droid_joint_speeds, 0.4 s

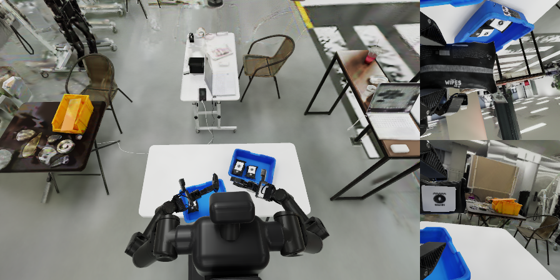R joints -4 -38 24 -89 -94 38 25, 403 -68 239, 42 89 -18, 11 -25 -96, 89. L joints 5 35 -20 -98 89 36 -22, 363 35 239, 44 -88 -16, -15 -25 96, 59. Camera -133 47 1540, 55 1 -84, -3 -100 -2

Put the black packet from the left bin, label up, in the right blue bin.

[-0.05, 0.07, 0.08, 0.13, 0.06, 0.03, 0.35, 0.13, -0.12, -0.08, -0.07, 0.26, -0.04, 0.02, -0.41, 0.82]
